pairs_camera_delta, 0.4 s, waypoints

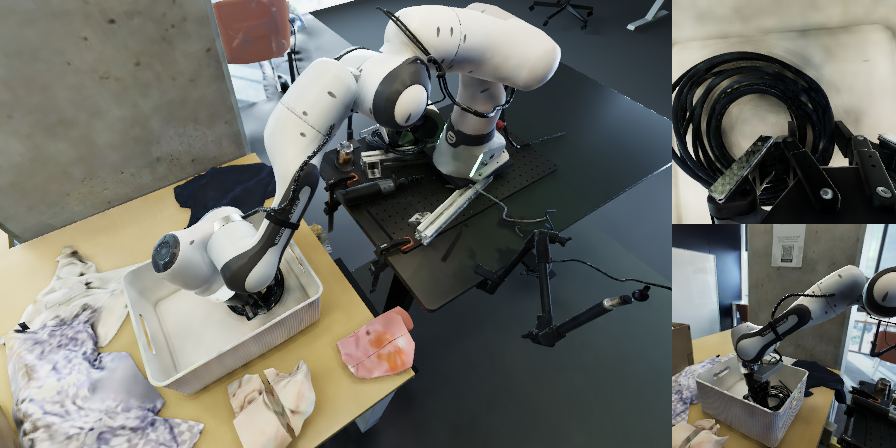R -192 198 886, 29 43 85, 47 71 -52, 43. Camera 868, 0 -60 -80

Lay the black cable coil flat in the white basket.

position x=+2 y=-2 z=-1 rotation rx=+0.2 ry=+0.2 rz=-0.1 grip=-40
